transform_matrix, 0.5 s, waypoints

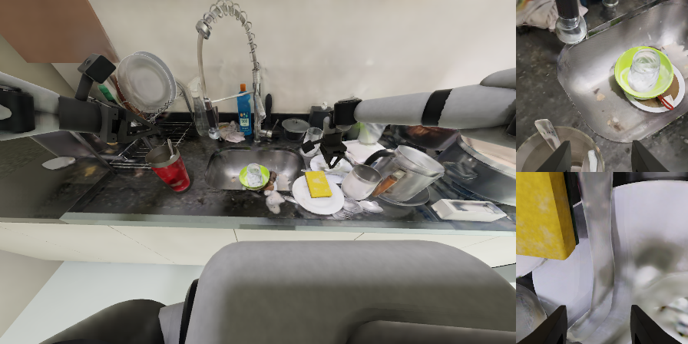R 489 -234 64, -20 -19 -96, 98 -7 -19, 35. L 390 326 280, 68 -45 -58, -55 -84 0, 33. Base. Camera 64 58 461, 69 0 -72, -1 -100 0
right matrix: 0.030 0.980 -0.196 0.489 0.979 -0.069 -0.193 -0.234 -0.203 -0.186 -0.961 0.064; gripper: 0.035
left matrix: 0.485 -0.550 0.680 0.390 -0.320 -0.835 -0.447 0.326 0.814 -0.001 -0.581 0.280; gripper: 0.033
base: 0.000 0.000 0.000

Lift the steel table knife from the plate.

right matrix: 0.028 0.983 -0.184 0.493 0.980 -0.063 -0.190 -0.231 -0.198 -0.175 -0.964 0.069
left matrix: 0.493 -0.508 0.706 0.412 -0.288 -0.861 -0.419 0.209 0.821 0.003 -0.571 0.338; gripper: 0.044
